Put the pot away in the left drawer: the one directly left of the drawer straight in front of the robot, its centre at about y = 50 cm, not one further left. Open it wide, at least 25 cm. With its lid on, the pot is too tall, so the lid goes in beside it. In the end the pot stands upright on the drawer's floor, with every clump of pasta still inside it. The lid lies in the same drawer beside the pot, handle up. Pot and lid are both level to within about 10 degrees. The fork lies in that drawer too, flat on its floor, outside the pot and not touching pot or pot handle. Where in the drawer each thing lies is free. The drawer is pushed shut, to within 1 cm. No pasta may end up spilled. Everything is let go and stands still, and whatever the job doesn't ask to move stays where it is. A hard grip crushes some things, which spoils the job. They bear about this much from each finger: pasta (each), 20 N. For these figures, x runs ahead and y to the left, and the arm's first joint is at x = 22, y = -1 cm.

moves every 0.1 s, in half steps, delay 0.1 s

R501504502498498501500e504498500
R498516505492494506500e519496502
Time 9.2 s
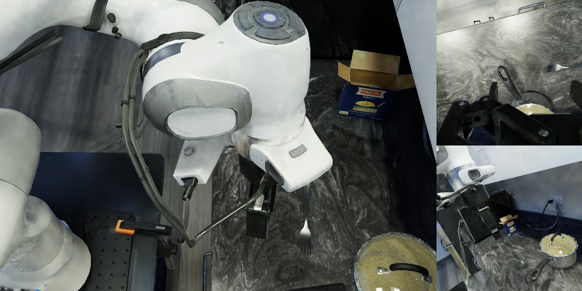C556 R516665333506599487522511597088e397568337

R497534513485484514500e540490504
R497556520473474522500e569486508
R495576530464464531500e598482511
R495592538459454539500e625484513
R497604551455446543500e651488515
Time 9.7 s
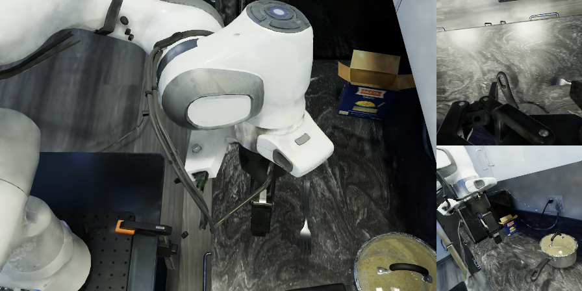C556 R514675337497596473503527596088e407566338

R498612566452436547500e673498518
R498622584452428547500e688510521
R496628607455422545500e698526523
R493632629460416540500e704546527
R487634652467410537500e703564529
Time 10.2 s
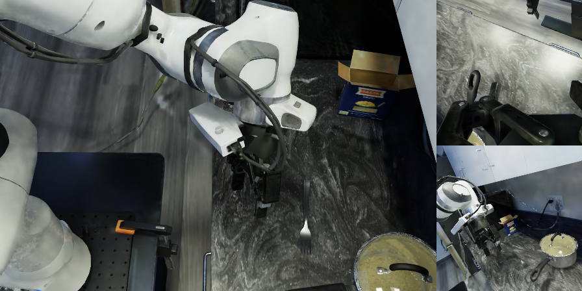C556 R511697353494582443449547572088e435568342

R479634679479408533500e700582529
R468628702492410529500e692600526
R455616720503414523500e682614522
R442600736514422520500e668626522
R431580744523430515500e654636521
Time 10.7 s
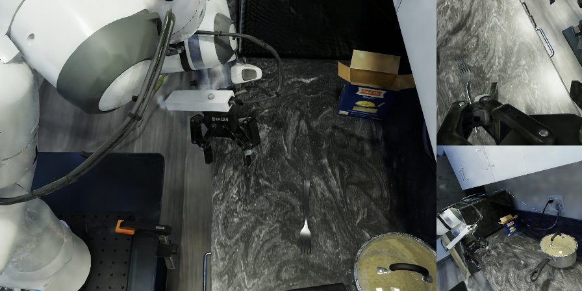C556 R502719390520578441411539522088e464582348

R424558745531440513500e637640518
R422536737537450511500e619642518
R424514722539460510500e602638516
R430496699540470509500e586632515
R442484673538480508500e569620512
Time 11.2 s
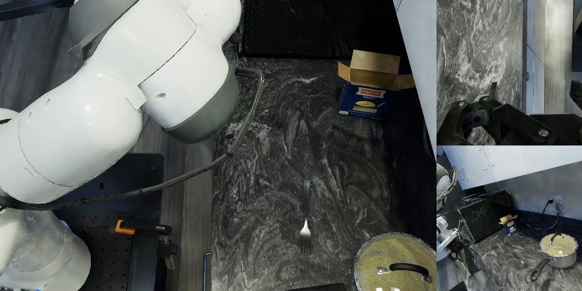C556 R486725434532590470405532494088e483601352

R457478641532488506500e554604509
R471480607525494505500e539586507
R482486570517498503500e528564506
R492492538509500500500e518542504
R500496518
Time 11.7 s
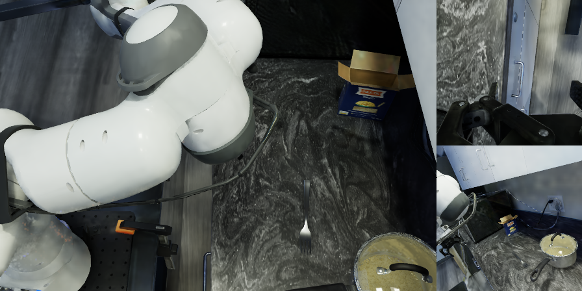C556 R479721453530595488405529492088e491615353

R504496507
R506496504
R508494503
R507494501
R507494501
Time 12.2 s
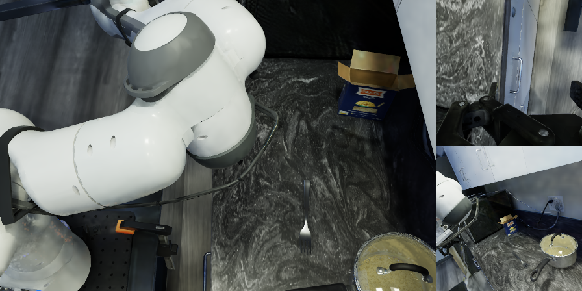C556 R479722454530595488405529492088e492617353

R503496501
hold
hold
hold
hold
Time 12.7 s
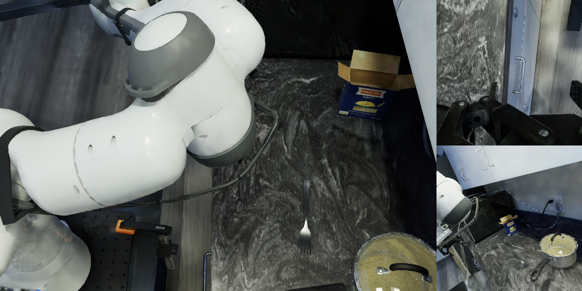C556 R480721454531594488405531493088e492618354

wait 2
R506528504502500495460
R508554507505498488460
R512582510507496483460
R508598512509494482460
R505604513512494480460
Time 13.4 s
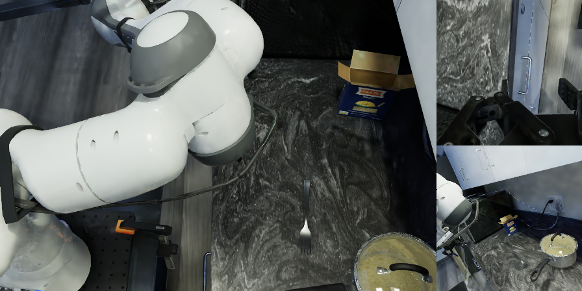C556 R482729455540591490408539493055e492621357

R504604516512494480468
R505602515514496479478
R505602515513496478488
R507600514513498478500
R507602514512500476500
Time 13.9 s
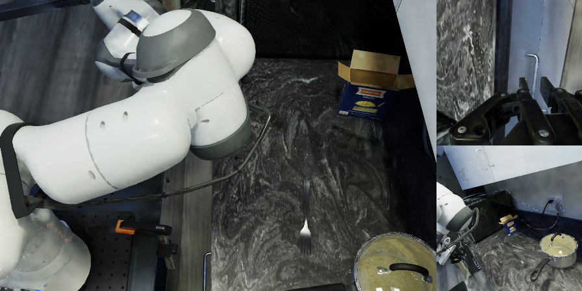C556 R484748457555583497417555494022e491629366

R510596511512502478500
R515592508510504479500
R513562504507502487500
R519554502504502491500
R524546499504502494500
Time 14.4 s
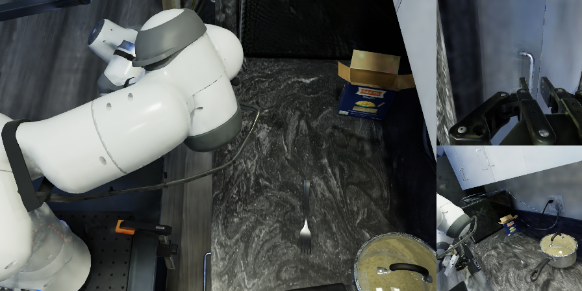C556 R486762459564576502424565499022e488637374

R528544497503502492500
R521538496
R514536497
R512530496
R512526496
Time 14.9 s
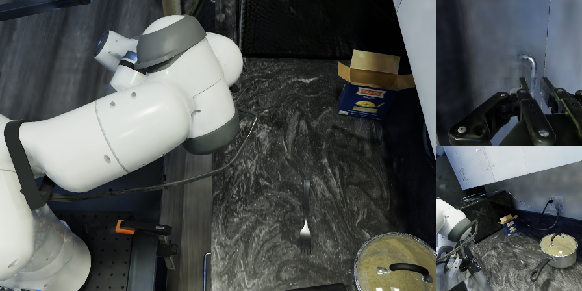C556 R490768459567574502426567501022e488641376

R512526496
R512526496
R510526497
R508526498
R504522498
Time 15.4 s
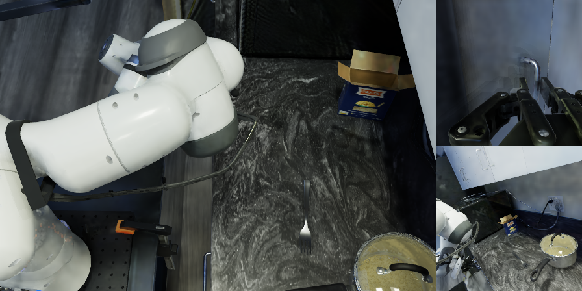C556 R493771459568573501427568501022e488643376

R499518498
R497514499
R495512498
R497510499
R497504499
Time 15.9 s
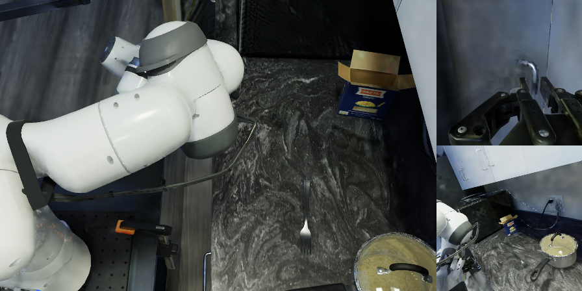C556 R493773458568574501426568501023e488644376

R500500500
hold
R503496501
R503496501
R503496501
R502496499
R502496499
R502496499
hold
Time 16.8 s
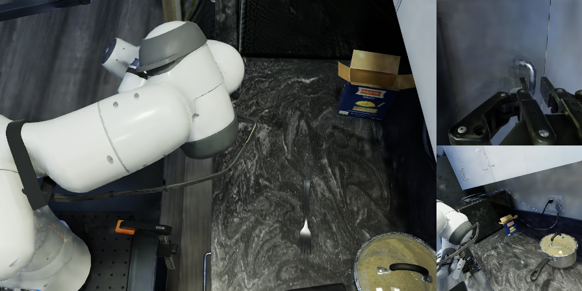C556 R493773459567574502426567500023e488644376

hold
hold
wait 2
R498500496500500500477
R498500496500500500477
R498500496500500500480
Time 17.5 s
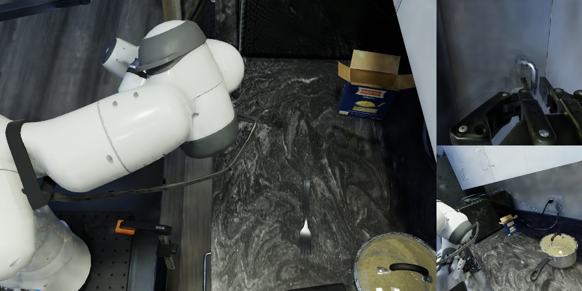C556 R493773459567574502426567500010e488644376

R499498498500502500490
R499498498500502500491
R499498498500502500491
R499498498500502500491
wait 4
R481498498503500501491
R464498500505498502491
R435498499508494503491
R409498501512492505491
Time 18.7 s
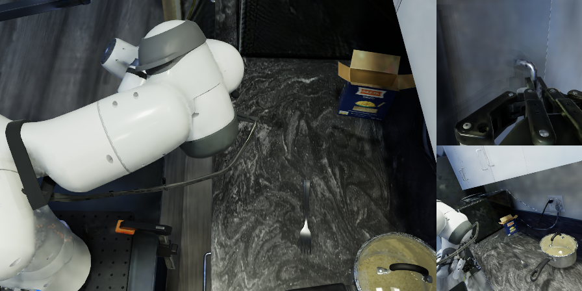C556 R492773459567574503426567500009e487644377

R388498501514490506491
R377498501517488507491
R376498502518488509491
R377498501518490509491
R382498501518490509491
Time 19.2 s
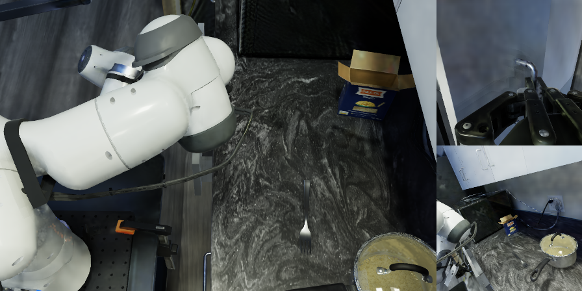C556 R474773459564576513423564500009e486643379

R385498502517490507491
R385498502517490507491e484508522
R385498502517492507491e483510524
R383498503517492507491
R383498503518492509491
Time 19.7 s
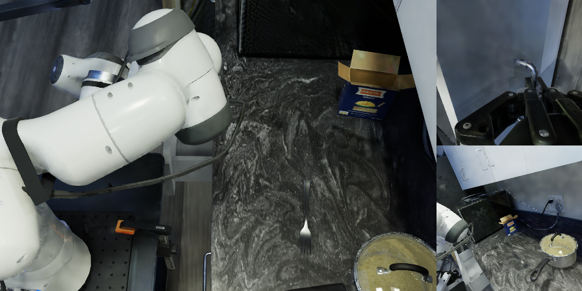C556 R456773459559577523421561500009e483643382

R383498503518492509491
R386498504518492509491
R411500502513494507491
R417500504513496507491e482516522
R423500503513496507491e481514521
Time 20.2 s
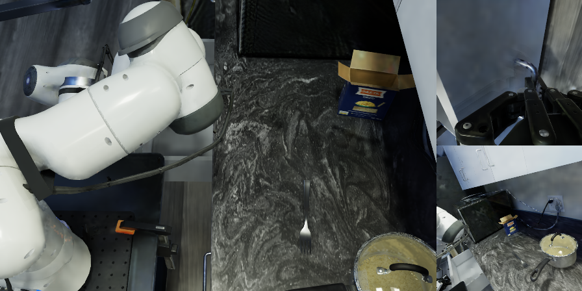C556 R440773459555577532419558499009e480643387

R428500503513496507491
R437500503510496506491
R443500502510498506491
R450500503509498504491
R453500504509498504491e487510513
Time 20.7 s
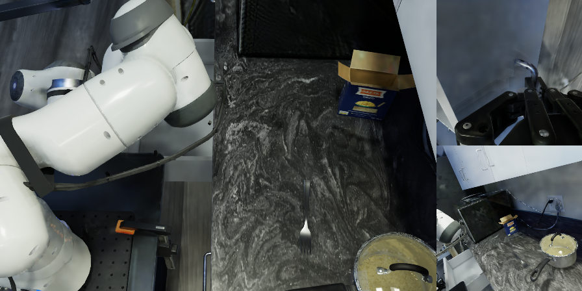C556 R432773460552577536417556499009e477643390

R454500503509498504491e485508514
R454500503509498504491
R457500504509498504491
R459500503509498504491
R466500504508498503491
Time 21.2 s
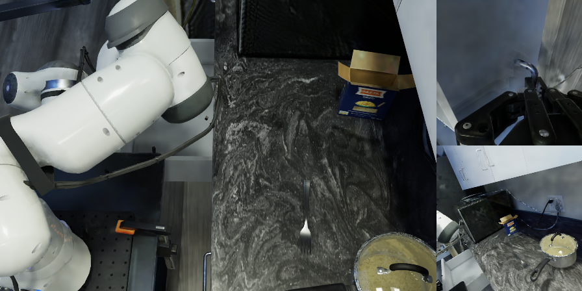C556 R428773460551577538417555499009e475643392

R472500503508498503491
R477500503505500502491
R479500504505500502491
R479500504
R479500504
R481500503
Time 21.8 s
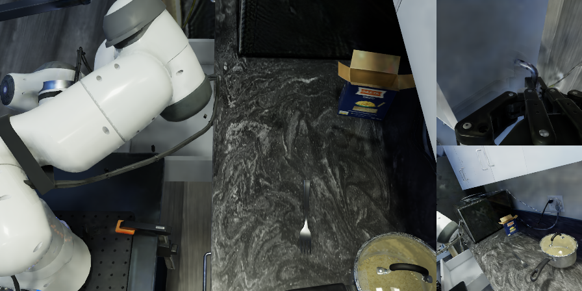C556 R427773460551577539417555500009e474643392

R484500504
R488500504
R493500504
hold
hold
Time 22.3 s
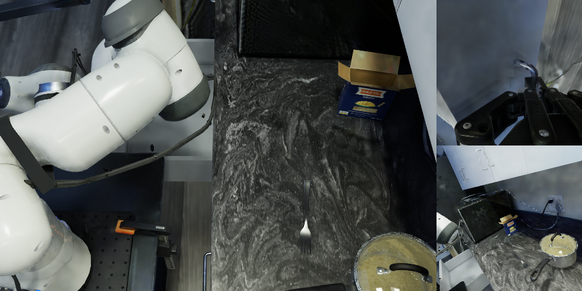C556 R424773460550576541417555500009e474644393

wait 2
R504500503
R504500503
R504500503
R504500503
R504500503
R504500503
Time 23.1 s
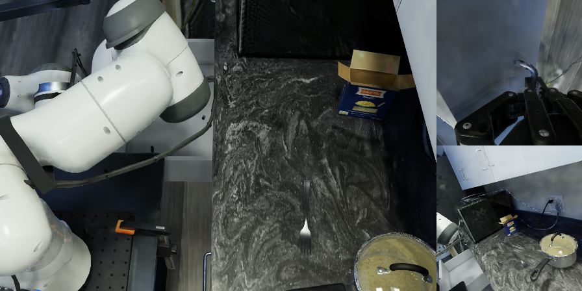C556 R424773460550576540416554501009e474645393

R504500503
R504500503
R504500503500498500514
R504500503500498500511
R504500503500498500511
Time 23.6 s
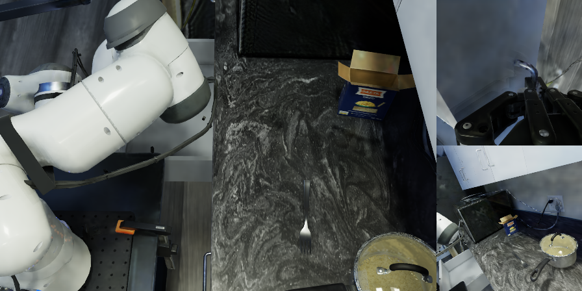C556 R424773460550576541416554501017e474645393

R504502500
R505504497
R505504497
R504504498
R503506496
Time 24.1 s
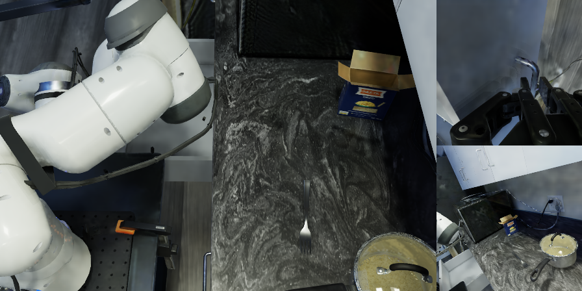C556 R424772460550576541416554501019e474645392

R501504497
R499504498
hold
R481472485
R462442470
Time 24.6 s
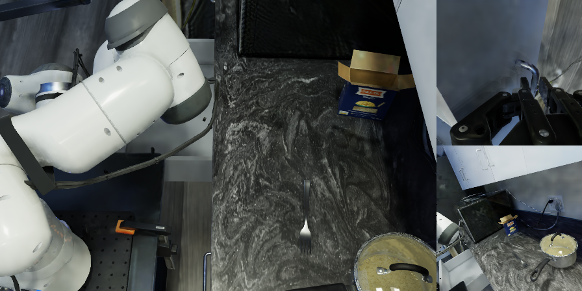C556 R424773460550577541416554500019e475644391

R464412469498498510500
R483390471497496517500
R512368478497492529500
R534358483493486539500
R555368476492486538500
